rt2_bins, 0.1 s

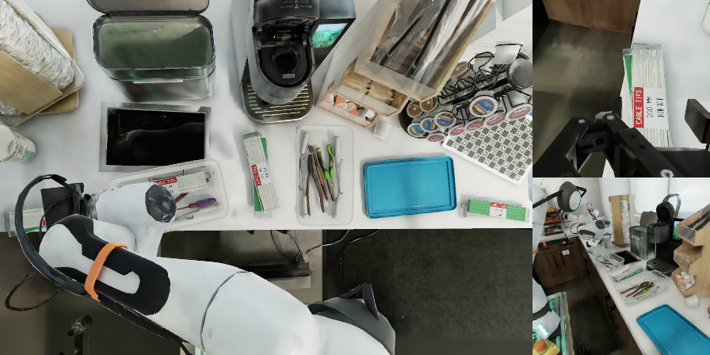R 405 555 91, -10 76 -64, 99 14 1, 62. Camera 447 205 891, 6 -16 -98, -2 -99 16

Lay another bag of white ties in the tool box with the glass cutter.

0 128 128 128 128 128 128 74
